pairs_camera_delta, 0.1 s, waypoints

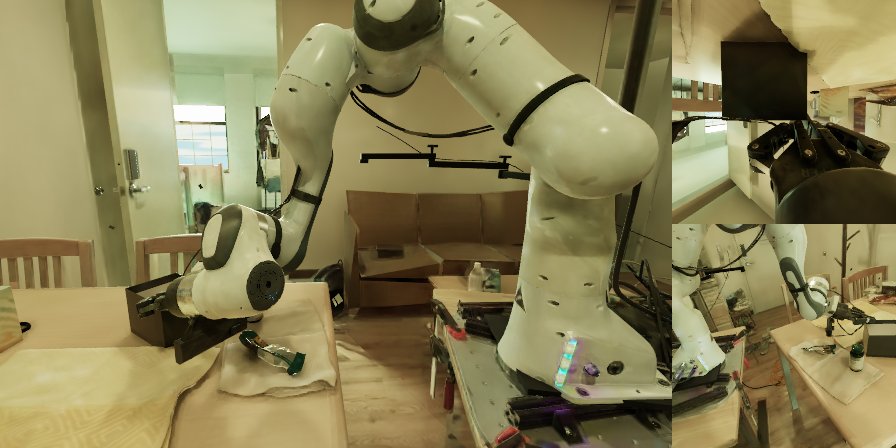R -372 158 652, -80 20 57, -54 17 -82, 11. Camera 415, 1 -97 -22

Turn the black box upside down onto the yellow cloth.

position x=+0 y=-10 z=-2 rotation rx=-0.3 ry=+0.0 rz=-0.4 grip=-10
